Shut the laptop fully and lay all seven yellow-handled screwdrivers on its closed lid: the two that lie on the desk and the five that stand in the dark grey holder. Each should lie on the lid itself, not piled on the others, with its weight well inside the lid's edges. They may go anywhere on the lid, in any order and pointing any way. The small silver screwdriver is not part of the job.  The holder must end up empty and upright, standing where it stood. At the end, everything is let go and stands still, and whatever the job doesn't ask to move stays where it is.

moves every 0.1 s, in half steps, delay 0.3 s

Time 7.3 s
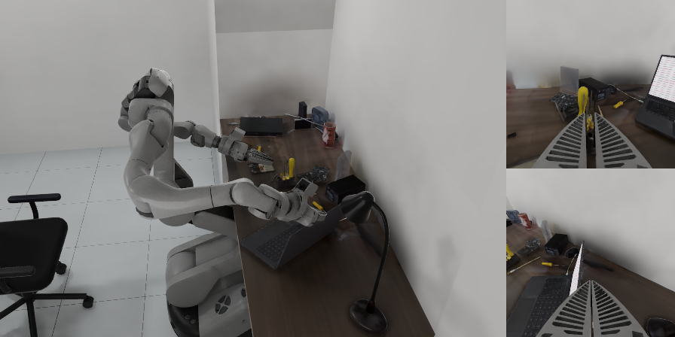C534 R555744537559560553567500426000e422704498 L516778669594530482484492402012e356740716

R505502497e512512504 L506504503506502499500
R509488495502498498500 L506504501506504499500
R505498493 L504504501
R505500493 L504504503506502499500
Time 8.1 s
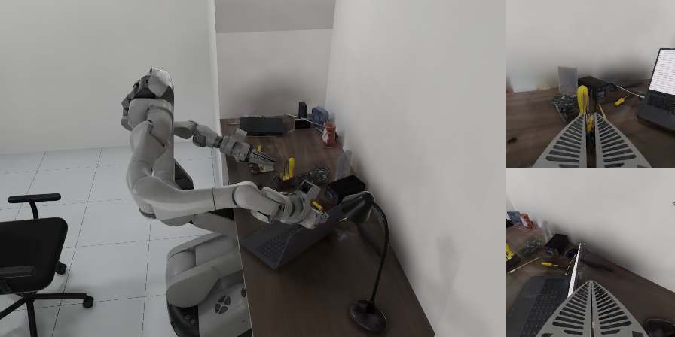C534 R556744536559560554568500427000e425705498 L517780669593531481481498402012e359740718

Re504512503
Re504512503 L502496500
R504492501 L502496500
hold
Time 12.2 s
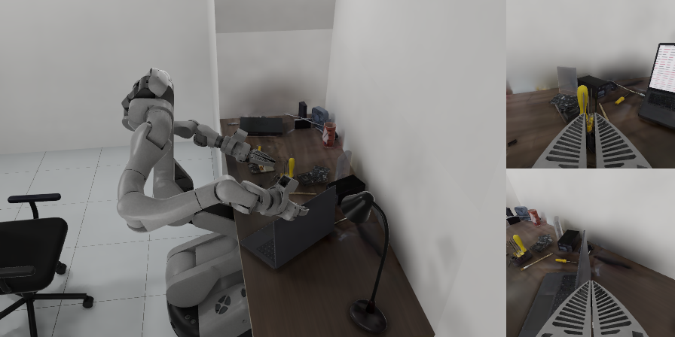C534 R541752553559560554568499427000e412719501 L518780669593531481480500402012e360741719

R478506523
R478506523502498502500
R478506523
R481506519
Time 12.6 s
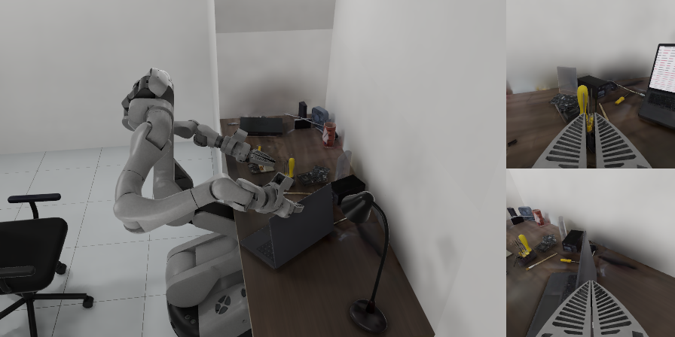C534 R537752558559560555569499427000e410721502 L518780669593531481480500402012e360741719

R481508519
R479510521500498500500
R476512523
R478514523
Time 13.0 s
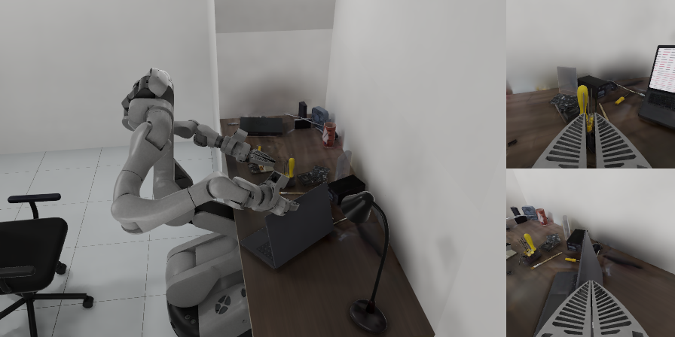C534 R534753562558560555569500428000e407722503 L518780669593531481480500402012e360741719

R478514523
R479514521
R479516521502498502500
R479520521
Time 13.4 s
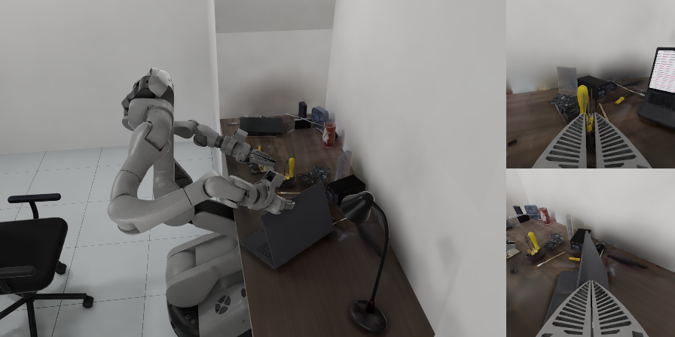C534 R530755566558560555570499428000e404723504 L518780669593531481480500402012e360741719

R481520521
R481518519
R481516519500498500500
R481516519
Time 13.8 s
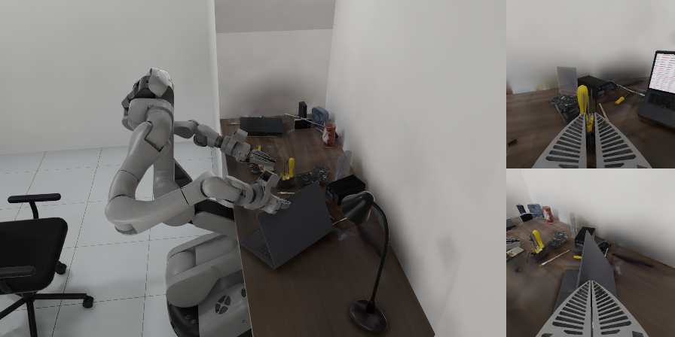C534 R527758570557560556570500429000e401724505 L518780669593531481480500402012e360741719

R483518520
R483520520
R483520518502498500500
R483520518
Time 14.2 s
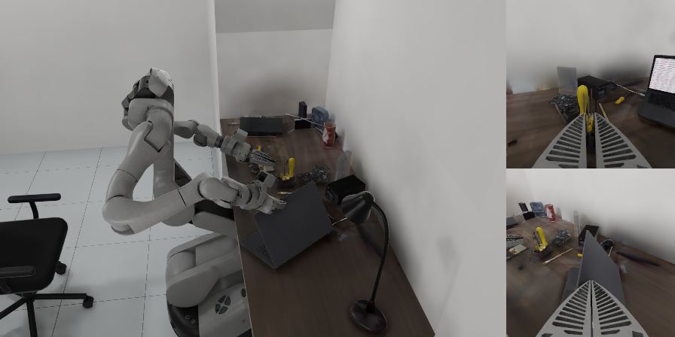C534 R523761573556560557571500429000e398726506 L518780669593531481480500402012e360741719

R483520518
R483520518
R486522516500498500500
R486524516
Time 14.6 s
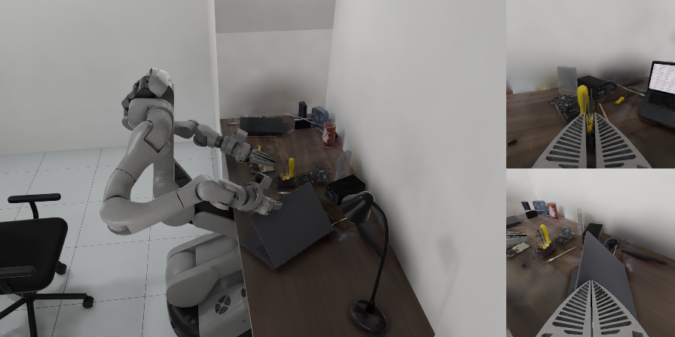C534 R520765577556560557571500430000e395727507 L518780669593531481480500402012e360741719

R486524514
R486524514
R486524514500498500500
R488522514
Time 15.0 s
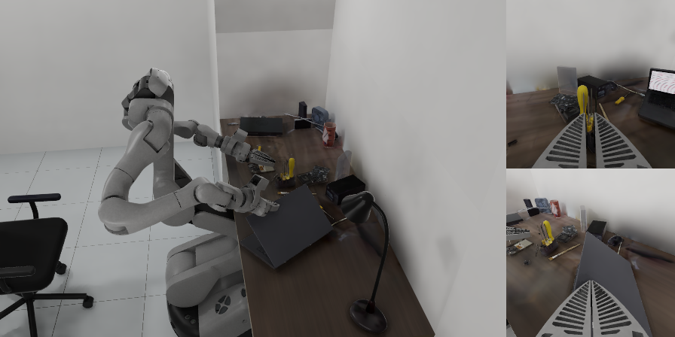C534 R517770580555560558572500431000e392727508 L518780669593531481480500402012e360741719

R488522512
R488524512
R488526512
R490526513500498500500
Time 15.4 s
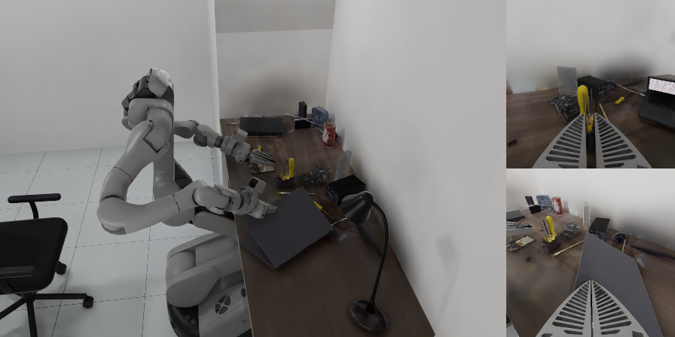C534 R515774582555560558573500431000e390727509 L518780669593531481480500402012e360741719

R490526513e494492497
R491524509
R491526507
R493530505500498502500
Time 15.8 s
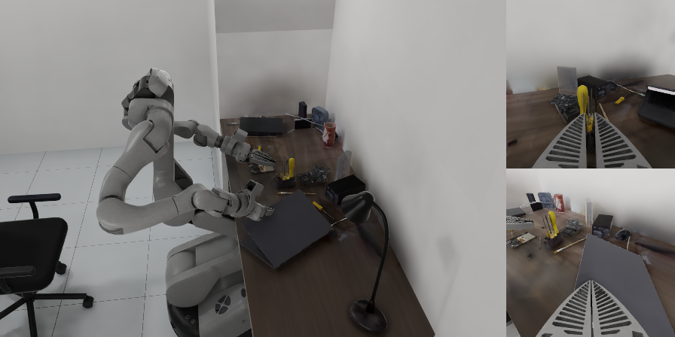C534 R513779585555560559573500432000e387727510 L518780669593531481480500402012e360741719

R493530505
R495530503
R497526504
R498520502
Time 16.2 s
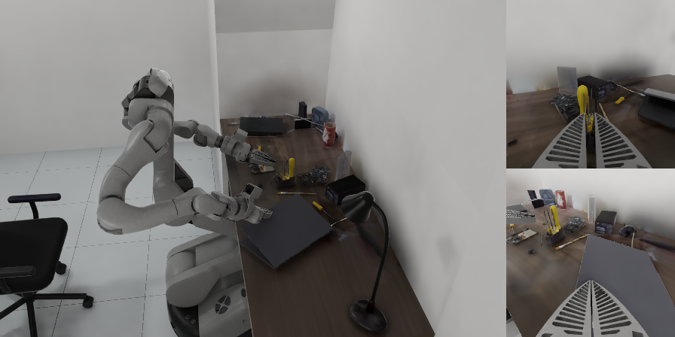C534 R511785587553560559574500433000e387727510 L518780669593531481480500402012e360741719

R500518502
R500520502
R500520500500498498500
R502516500
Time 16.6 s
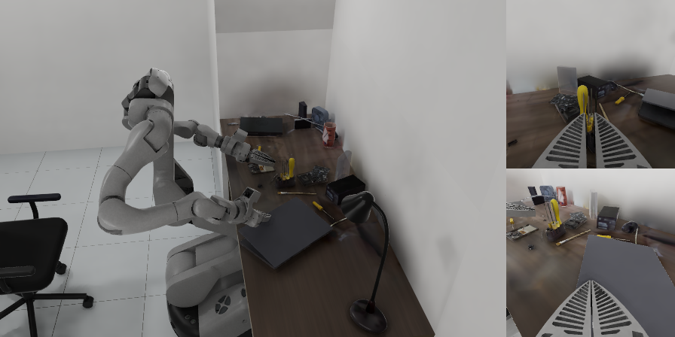C534 R510790588553561559574500433000e386727511 L518780669593531481480500402012e360741719

R500516500
R500514500
R502512500
R502510500
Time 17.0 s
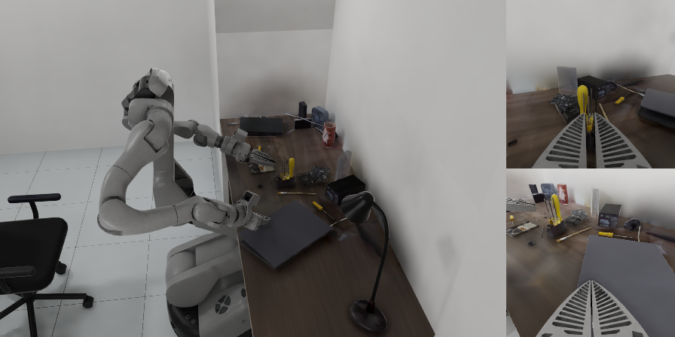C534 R510794589553560560575500434000e386727511 L518780669593531481480500402012e360741719

R502508500
R502506498
R504506499
R504506499
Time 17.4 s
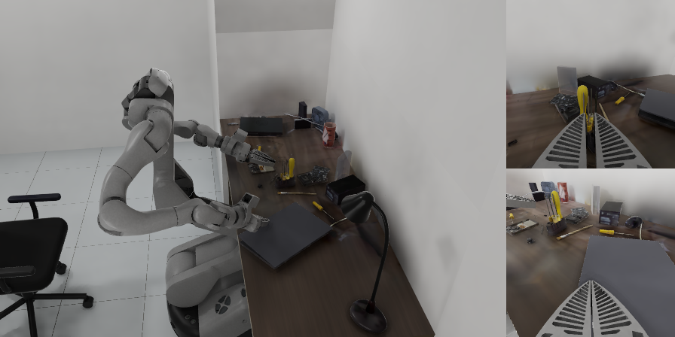C534 R509796589553560560575500434000e386728511 L518780669593531481480500402012e360741719

R504506499
R505506497
R505506497
R502506498
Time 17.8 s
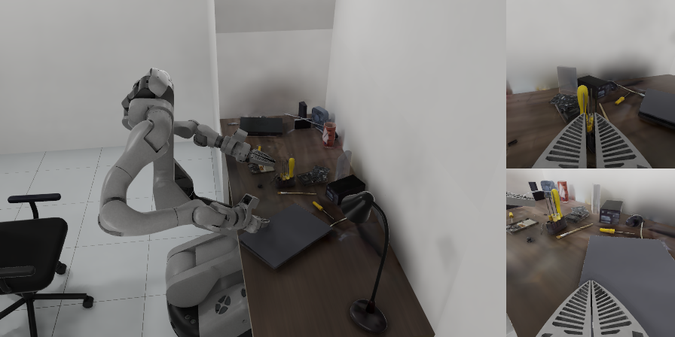C534 R509797589553560560575500434000e386728511 L518780669593531481480500402012e360741719

R502504498
R502504498
R502506498
R502506498
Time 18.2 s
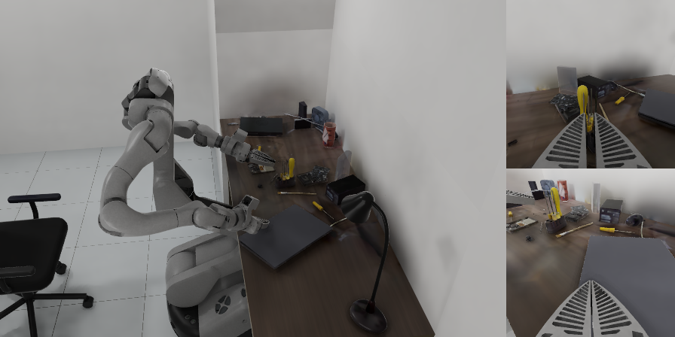C534 R509799589553560560575500434000e386728512 L518780669593531481480500402012e360741719

R505506497
R505506497
R505504497
R502504498
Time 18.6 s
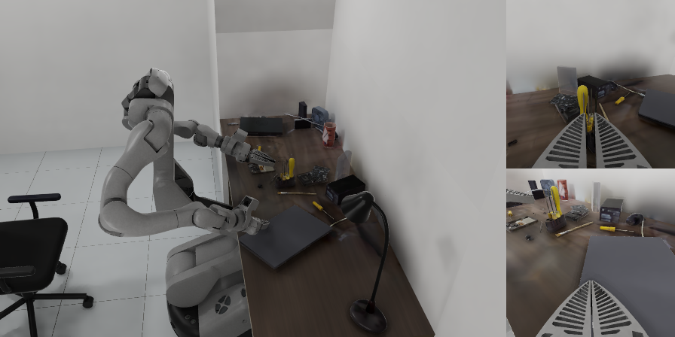C534 R509800589553560560575500434000e386728512 L518780669593531481480500402012e360741719

R502504498
R502504498
R502502498
hold
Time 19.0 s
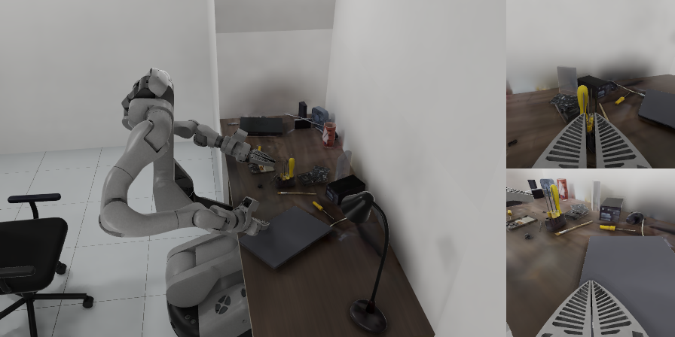C534 R509801589553560560575500434000e386729512 L518780669593531481480500402012e360741719

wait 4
R502502498
R500504500
hold
hold
